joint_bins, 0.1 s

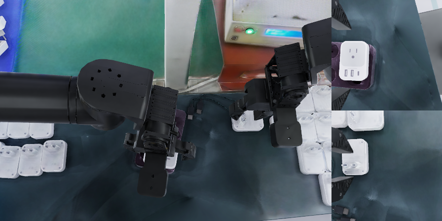R joints -103 -56 122 -104 17 -36 63, 387 -219 68, 2 0 -100, 3 100 0, 46. L joints 88 151 75 -116 -10 -11 -76, 288 10 89, -1 -6 -100, 19 98 -6, 103. Camera 168 3 757, 32 -1 -95, -3 -100 0

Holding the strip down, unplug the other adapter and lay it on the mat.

127 127 128 127 127 128 129 109 128 129 128 128 128 129 128 242
